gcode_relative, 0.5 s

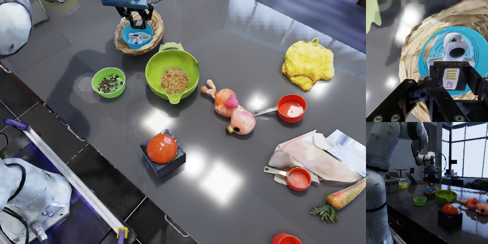R 614 153 118, 2 1 -100, -50 87 0, 46. Camera 172 -426 723, 34 29 -89, 63 -77 -1

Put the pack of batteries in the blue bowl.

G91 G1 X4.7 Y5.2 Z-21.6 A-0.3 B0.0 C0.0 S6.2
